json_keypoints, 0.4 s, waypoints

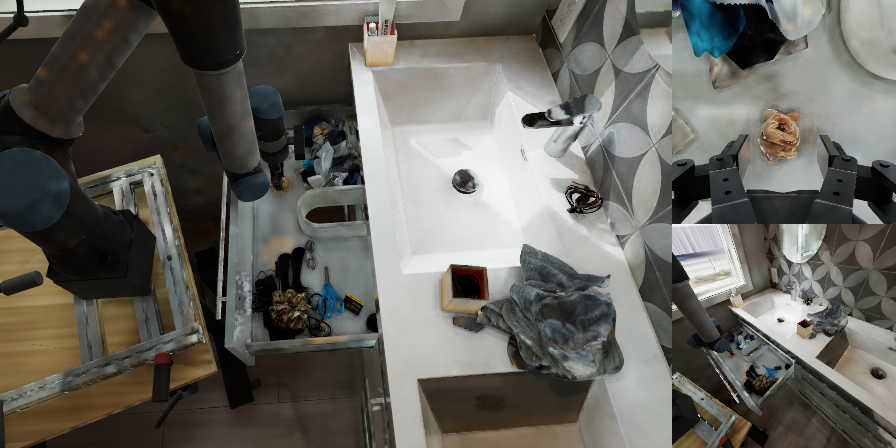R 348 276 -205, 0 -3 -100, 0 -100 3, 50. Camera 453 -383 794, 4 45 -89, 100 -7 0
{"arm": {"points": [347.9, 279.6, -84.8, 347.7, 310.5, -205.9, 347.8, 240.9, -203.6]}}

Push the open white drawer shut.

{"arm": {"points": [334.3, 287.6, 76.2, 334.6, 318.6, -44.9, 334.8, 249.1, -42.7]}}
